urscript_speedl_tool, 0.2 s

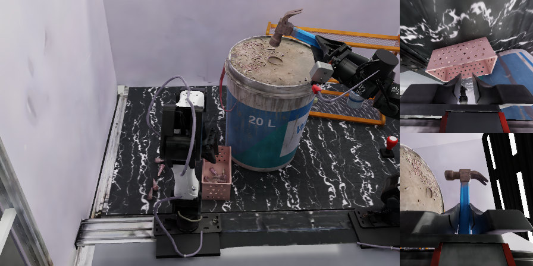R 307 514 973, -74 -28 61, 26 -96 -13, 25. L 40 897 940, 15 99 7, 24 -10 96, 32. Camera 997, 0 65 76, 100 0 0

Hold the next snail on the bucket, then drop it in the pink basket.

speedl(in_tool([0.000, 0.000, 0.000, 0.00, 0.00, 0.00]), a=5) # right
rq_move(255) # right
speedl(in_tool([0.231, 0.063, -0.037, 0.05, 0.08, -0.74]), a=5) # left
rq_move(165) # left
